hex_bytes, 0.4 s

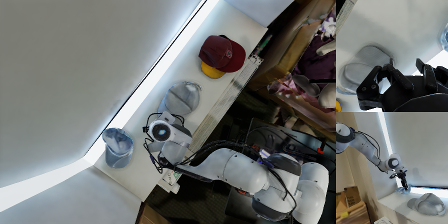R -68 1232 14, -10 99 7, -99 -9 -12, 61. Camera 1347, 0 100 8, 100 0 0

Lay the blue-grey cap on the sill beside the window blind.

98B9C47DF7C479498B413
